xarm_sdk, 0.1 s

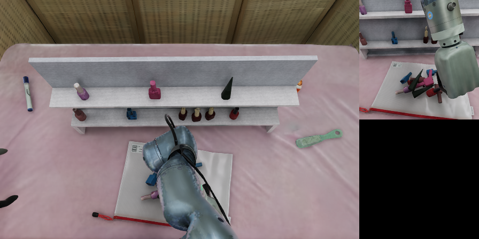R 292 -105 128, 64 -45 -62, -77 -39 -51, 22, tips -27 96 110, -47 120 133, -43 80 86, -55 81 70, -70 83 57. L 313 378 228, 47 -55 -70, 87 12 48, 101, tips 10 69 140, 18 160 137, 25 80 89, 38 82 73, 54 83 61. Camera 222 -27 857, 36 1 -93, 2 -100 0
right.set_servo_cartesian([291.7, -104.9, 127.8, -140.6, -36.4, -89.3])
right.set_gripper_position(185)
right.move_thumb(-26.6, 96.0, 110.5)
right.move_index(-47.1, 120.5, 133.3)
right.move_middle(-43.4, 80.3, 85.7)
right.move_ring(-55.1, 81.3, 70.0)
right.move_little(-70.2, 82.7, 57.5)
left.set_servo_cartesian([313.4, 378.5, 227.6, 145.3, 32.2, 77.9])
left.set_gripper_position(849)
left.move_thumb(10.0, 68.6, 140.1)
left.move_index(17.7, 160.1, 137.5)
left.move_middle(25.1, 80.5, 89.2)
left.move_ring(38.5, 81.7, 72.6)
left.move_little(54.0, 82.7, 61.4)

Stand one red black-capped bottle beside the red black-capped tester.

right.set_servo_cartesian([284.8, -103.3, 126.7, -140.4, -38.7, -81.6])
right.set_gripper_position(246)
right.move_thumb(-26.3, 96.2, 109.9)
right.move_index(-47.1, 119.6, 133.1)
left.set_gripper_position(845)
